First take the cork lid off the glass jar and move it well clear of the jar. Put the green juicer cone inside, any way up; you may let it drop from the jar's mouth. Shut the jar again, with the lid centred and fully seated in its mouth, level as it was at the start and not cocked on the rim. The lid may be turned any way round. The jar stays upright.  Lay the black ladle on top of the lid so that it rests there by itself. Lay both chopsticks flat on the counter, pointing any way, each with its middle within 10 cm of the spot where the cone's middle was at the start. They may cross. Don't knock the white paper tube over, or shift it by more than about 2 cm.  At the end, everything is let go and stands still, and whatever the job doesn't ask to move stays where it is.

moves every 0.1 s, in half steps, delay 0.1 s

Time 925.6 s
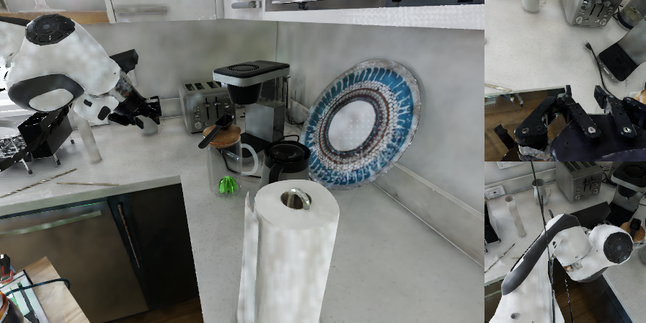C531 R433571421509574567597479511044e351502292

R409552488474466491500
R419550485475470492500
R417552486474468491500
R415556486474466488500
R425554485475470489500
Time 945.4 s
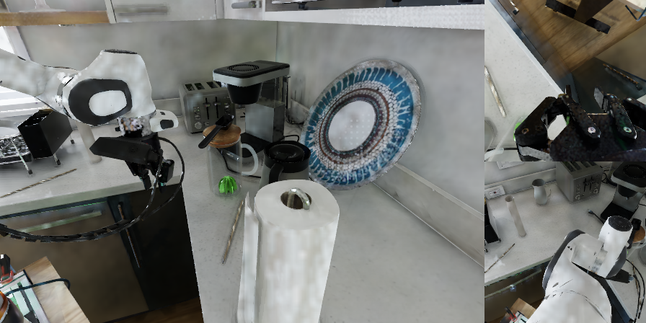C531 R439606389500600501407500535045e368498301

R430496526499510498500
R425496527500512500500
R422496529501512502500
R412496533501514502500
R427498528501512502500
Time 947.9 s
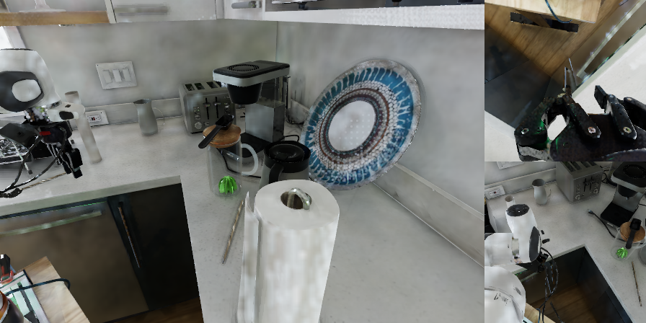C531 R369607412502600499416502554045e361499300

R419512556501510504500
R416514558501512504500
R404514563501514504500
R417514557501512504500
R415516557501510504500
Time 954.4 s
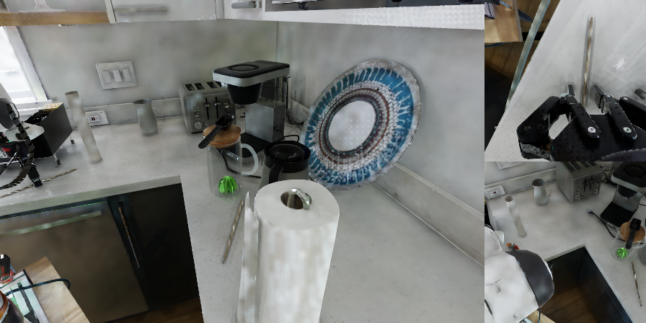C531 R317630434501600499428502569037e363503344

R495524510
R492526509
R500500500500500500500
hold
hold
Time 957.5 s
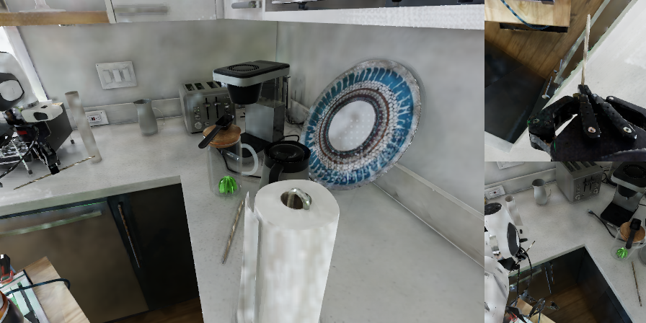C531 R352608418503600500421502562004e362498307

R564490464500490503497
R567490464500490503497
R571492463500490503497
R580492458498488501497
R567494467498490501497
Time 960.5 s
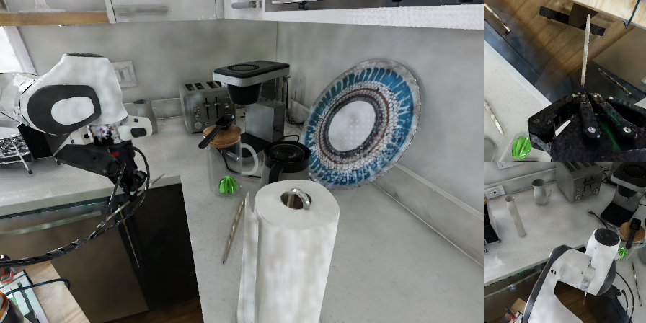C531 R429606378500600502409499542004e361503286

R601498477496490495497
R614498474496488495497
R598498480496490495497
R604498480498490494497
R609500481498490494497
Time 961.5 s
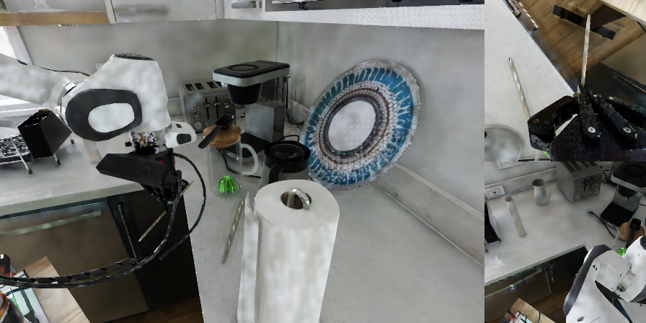C531 R455606368499600502406498535004e369500294

R606504486498490494497
R607508493496490495497
R612512499497490497497
R622516501499490496497
R606514504498492494497
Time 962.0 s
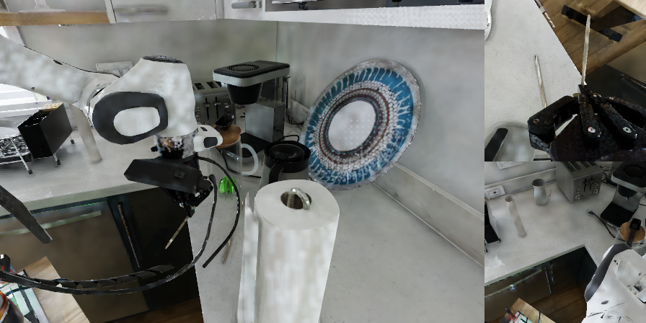C531 R469607364499600502405499531004e375498302

R607524512496490495497
R608534519496490495497
R617542524496488495497
R602536518496490495497
R602546518495490494497
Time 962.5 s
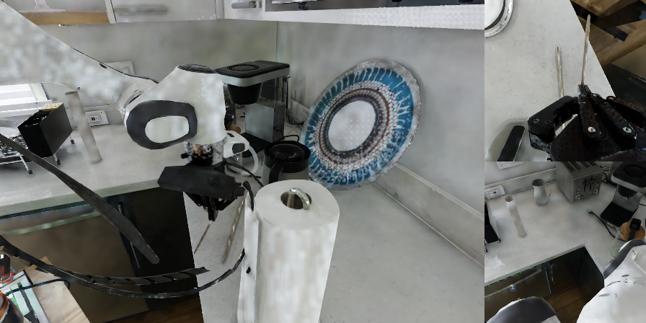C531 R483612364499600503404498528004e384499315

R595548519495490494497
R592550519495490494497
R584544515495490494497
R570544509495492494497
R559542505496492493497
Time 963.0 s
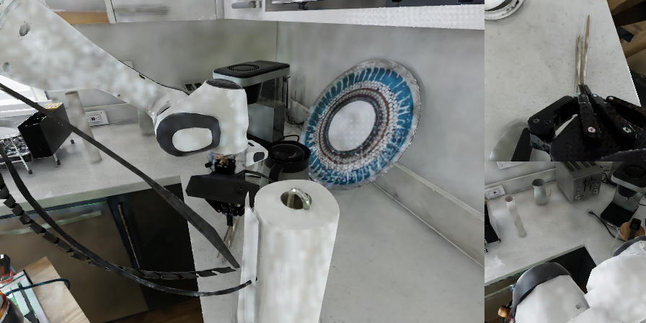C531 R493619367499600502403498525004e392502328

R548538504498494494497
R542532503498494494497
R538528505499494496497
R536526506500494494497
R536526506500494494497
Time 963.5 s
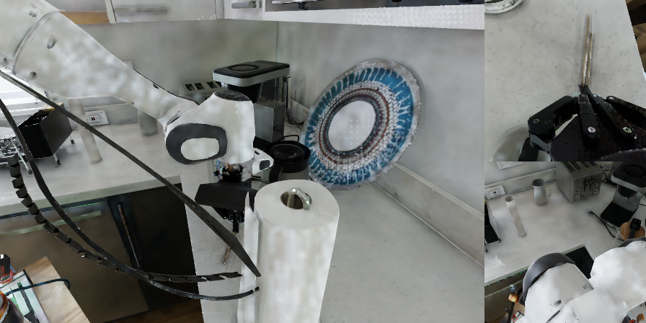C531 R495625367499600501403499524004e395504334

R536528506500494494497
R534524506498494494497
R532520507498496494497
R532514507499496496497
R532510507500496494497
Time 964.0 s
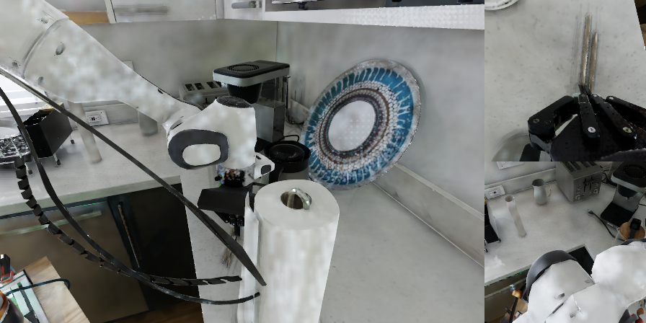C531 R496627367499600500403499524004e397505336

R531508505500496494497
R529508507500496494497
R525508505499496496497
R518508503
R510504502
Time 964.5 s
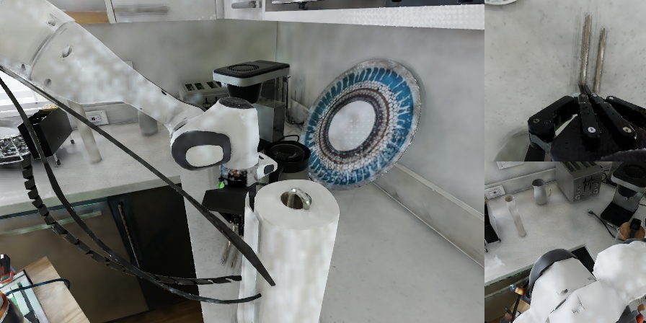C531 R499628367501600501403501523004e398506337

R504502502
hold
R497496500
R497496500
R496496498
R496494498500500500540
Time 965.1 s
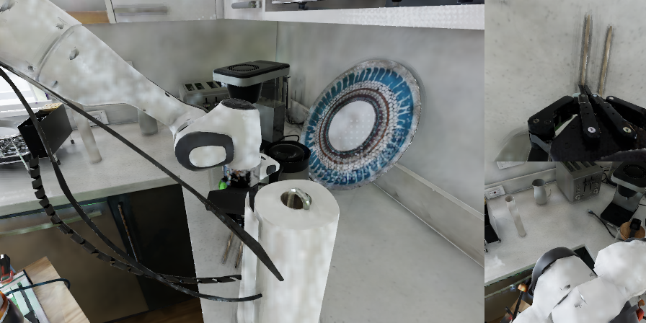C531 R501629368501600500402501522004e399507339

R496492498500500500540
R494454500500500500539
R493416498500500500530
R471382493501500502521
R447362487500502503512
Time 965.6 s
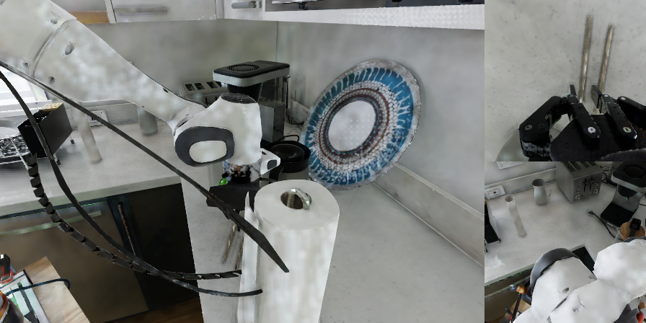C531 R502624368503600501402503521036e397505336

R421358481
R404364479498504504500
R416410482500506506500
R435454485500506506500
R454490486498504504500
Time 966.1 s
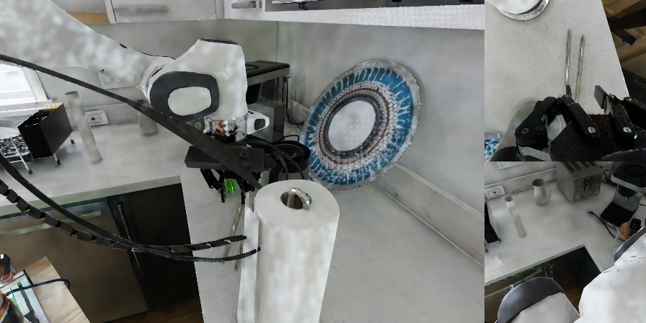C531 R494600367503600502402502520045e387499320

R468510487495504504500
R475514492493504504500
R479510494494504502500
R483504496496504501500
R489500496
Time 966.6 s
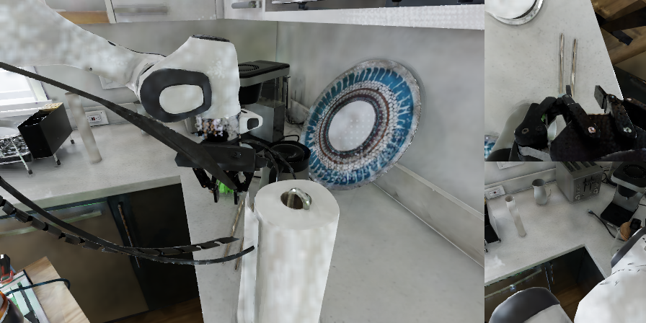C531 R490600366502600501402501521045e385499317

R493496495
R496494495
R499496496
hold
hold
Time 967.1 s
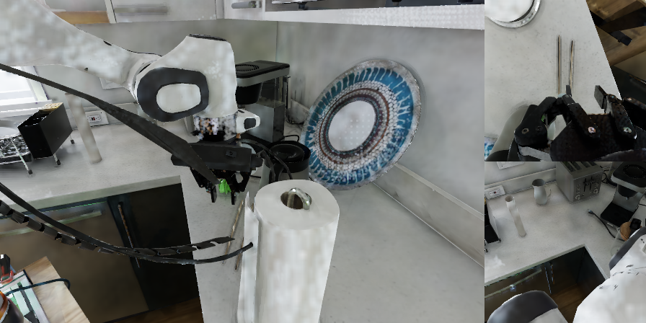C531 R489600366502600501403501522045e384498316

hold
hold
hold
hold
hold
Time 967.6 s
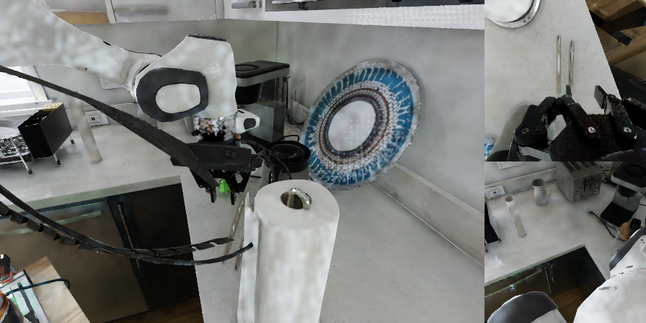C531 R489600366501600501403501522045e384498315

hold
hold
hold
hold
hold
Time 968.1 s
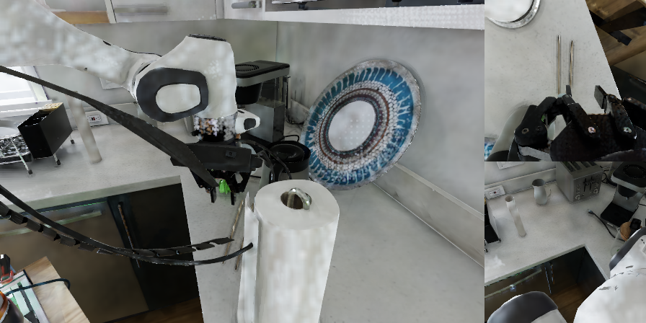C531 R489600366501600501403501522045e384498315

hold
hold
hold
hold
hold
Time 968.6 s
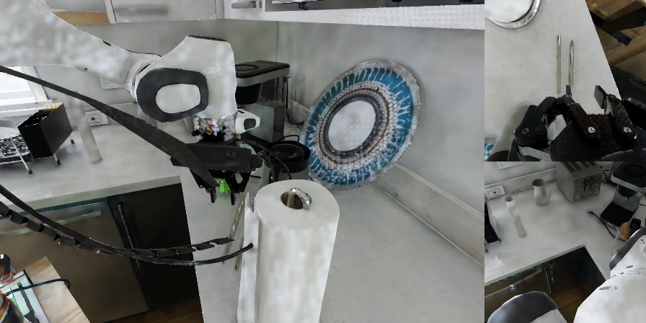C531 R489600366501600501403501522045e384498315

done
